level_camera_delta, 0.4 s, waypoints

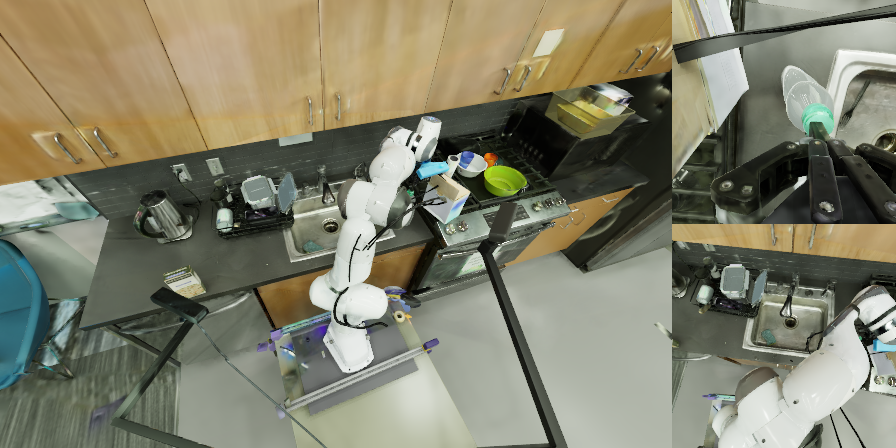R 351 896 954, -1 100 -3, -93 -2 -38, 0. Camera 1269, 0 77 64, 100 0 0

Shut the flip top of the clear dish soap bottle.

R499513493502499499499
